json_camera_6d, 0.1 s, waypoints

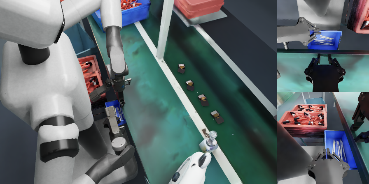R -154 132 955, -30 -40 86, 94 -30 19, 3. L -93 57 924, -3 56 83, -36 -78 51, 28. Camera 817, 0 -55 -83
{"right": {"position": [-0.154, 0.132, 0.955], "rotation": [-0.177, -0.866, -0.467, 0.936, -0.295, 0.193], "gripper": 0.003}, "left": {"position": [-0.093, 0.057, 0.924], "rotation": [-0.933, 0.283, -0.223, -0.359, -0.779, 0.514], "gripper": 0.028}}

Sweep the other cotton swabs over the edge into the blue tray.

{"right": {"position": [-0.164, 0.157, 0.939], "rotation": [-0.178, -0.868, -0.464, 0.936, -0.294, 0.191], "gripper": 0.000}, "left": {"position": [-0.083, 0.015, 0.916], "rotation": [-0.935, 0.285, -0.211, -0.354, -0.779, 0.518], "gripper": 0.072}}
